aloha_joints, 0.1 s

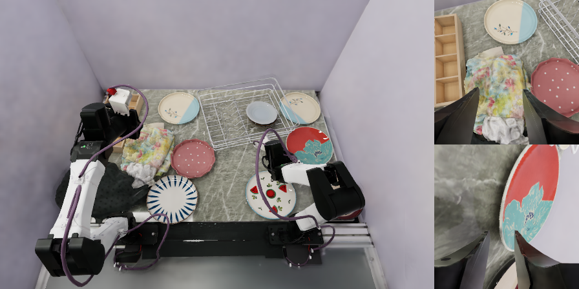R joints 17 88 27 13 37 -43, 316 -326 50, 71 -40 -58, 38 -49 79, 32. L joints 2 59 59 -27 16 8, 326 281 280, 87 -23 -43, -26 -97 0, 54. Camera -174 3 955, 52 -2 -85, -1 -100 2
[0.034, 1.032, 1.031, -0.475, 0.273, 0.140, 0.62, 0.302, 1.530, 0.465, 0.221, 0.640, -0.752, 0.37]

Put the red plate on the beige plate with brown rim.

[0.034, 1.032, 1.031, -0.475, 0.273, 0.140, 0.62, 0.290, 1.546, 0.461, 0.247, 0.631, -0.765, 0.37]
